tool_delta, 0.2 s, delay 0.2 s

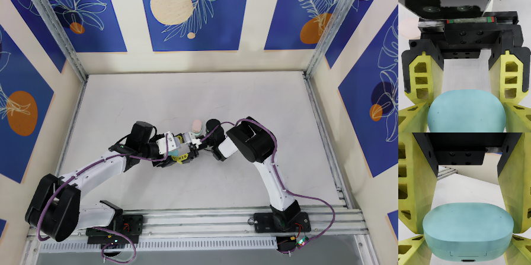R -111 883 441, -94 2 -34, -34 -19 92, 58. L -114 858 436, 61 70 37, 33 20 -92, 60. Camera 961, -1 86 52, 100 1 0

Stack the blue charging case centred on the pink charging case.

R500500500500500500519 L500501500499500499494
